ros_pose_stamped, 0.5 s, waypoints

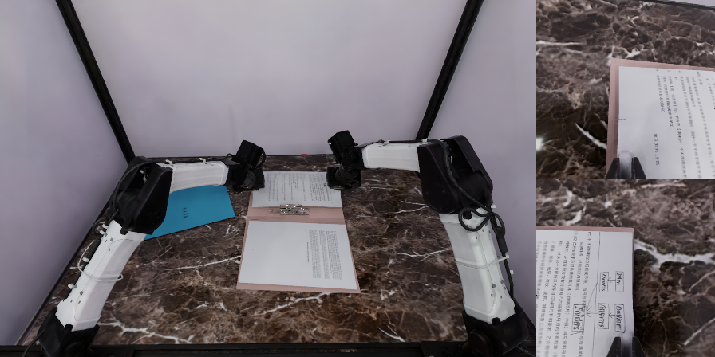R 527 -224 32, 53 -1 -85, -3 -100 -1, 8. L 541 67 34, 67 -15 -72, -4 -98 17, 8. Camera -185 2 657, 77 1 -64, 0 -100 -2
right_pose: {position: {x: 0.5267, y: -0.2238, z: 0.0323}, orientation: {x: 0.961, y: -0.017, z: 0.275, w: 0.001}}
right_gripper: {position: 0.0084}
left_pose: {position: {x: 0.5412, y: 0.0672, z: 0.0337}, orientation: {x: 0.928, y: 0.015, z: 0.361, w: 0.088}}
left_gripper: {position: 0.0083}

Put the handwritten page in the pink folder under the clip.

right_pose: {position: {x: 0.5196, y: -0.2218, z: 0.0256}, orientation: {x: 0.963, y: -0.020, z: 0.268, w: 0.007}}
right_gripper: {position: 0.0000}
left_pose: {position: {x: 0.5362, y: 0.0695, z: 0.0253}, orientation: {x: 0.932, y: 0.008, z: 0.354, w: 0.084}}
left_gripper: {position: 0.0000}
